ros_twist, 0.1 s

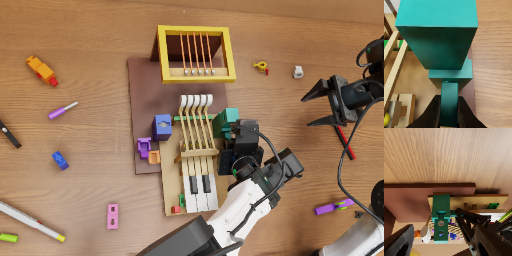R 377 -251 188, -4 49 -87, -100 -6 1, 60. L 327 -78 87, 70 4 -71, 5 -100 0, 15. Camera 140 206 860, 27 -23 -93, -6 -97 23

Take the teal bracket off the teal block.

right_twist: {linear: {x: 0.000, y: 0.000, z: 0.000}, angular: {x: 0.00, y: 0.00, z: 0.00}}
right_gripper: {position: 0.060}
left_twist: {linear: {x: -0.040, y: -0.001, z: -0.005}, angular: {x: 0.00, y: -0.02, z: 0.00}}
left_gripper: {position: 0.000}
